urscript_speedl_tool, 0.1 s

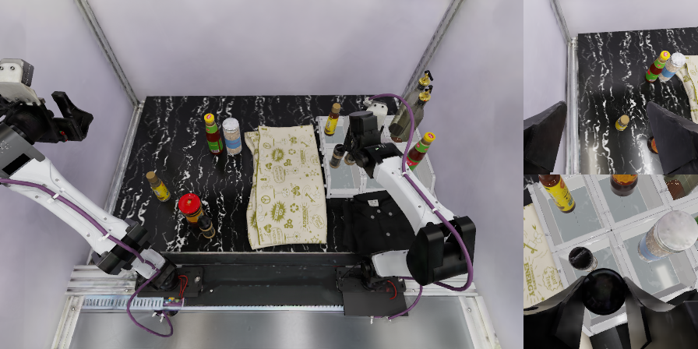R 292 747 559, 27 57 78, 94 0 -33, 40. L -425 476 440, 9 30 95, 100 -1 -9, 86. Camera 951, -1 86 51, 100 1 0

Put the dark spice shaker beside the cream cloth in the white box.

speedl(in_tool([-0.072, -0.018, 0.078, 0.02, 0.05, 0.05]), a=5) # right
rq_move(255) # right
speedl(in_tool([0.000, 0.000, 0.000, 0.00, 0.00, 0.00]), a=5) # left
rq_move(0) # left
